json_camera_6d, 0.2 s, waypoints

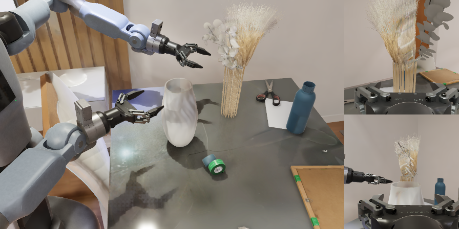R -57 -51 946, 78 -41 47, 62 49 -61, 103. L 135 -205 1162, 91 37 -19, -39 59 -71, 102. Camera 816, -2 -77 -64
{"right": {"position": [-0.057, -0.051, 0.946], "rotation": [-0.017, -0.769, -0.639, 0.622, 0.492, -0.609], "gripper": 0.103}, "left": {"position": [0.135, -0.205, 1.162], "rotation": [0.152, -0.714, -0.683, -0.390, 0.592, -0.706], "gripper": 0.102}}

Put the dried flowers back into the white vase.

{"right": {"position": [-0.057, -0.051, 0.947], "rotation": [-0.018, -0.769, -0.639, 0.622, 0.492, -0.610], "gripper": 0.103}, "left": {"position": [0.148, -0.203, 1.156], "rotation": [0.152, -0.715, -0.683, -0.390, 0.591, -0.706], "gripper": 0.103}}
